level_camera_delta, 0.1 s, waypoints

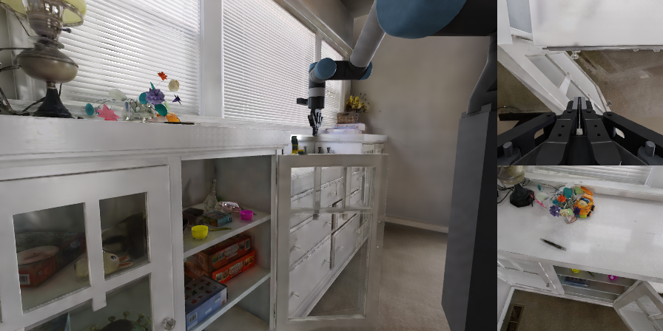R 308 -29 1123, 0 100 0, 63 0 78, 1. Camera 352, 0 11 99, 100 0 0

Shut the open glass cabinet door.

R499599497500500500499
